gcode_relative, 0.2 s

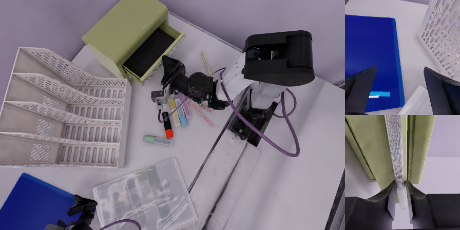R 369 -263 136, 99 -8 -10, 10 -1 99, 17. L 359 320 96, 98 2 -19, 5 -99 12, 87. Camera 150 21 736, 14 -21 -97, -85 -53 -1

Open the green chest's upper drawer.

T1 G91 G1 X-0.9 Y0.2 Z0.0 A0.0 B0.0 C0.0 S0.0
